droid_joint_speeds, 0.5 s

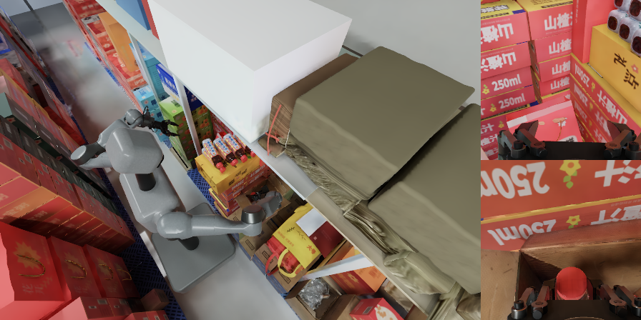R joints 28 57 -110 64 69 7 -46, 536 -120 332, -4 57 -82, 100 -3 -7, 38. L joints 133 -49 -113 -123 -52 35 49, 296 451 643, 76 -31 -57, -37 -93 1, 89. Camera 97 -615 1795, 30 46 -84, 83 -56 0

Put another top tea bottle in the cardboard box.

[-0.04, 0.03, 0.01, -0.03, 0.00, 0.00, 0.02, 1.00, 0.00, 0.00, 0.00, 0.00, 0.00, 0.00, 0.00, 0.00]
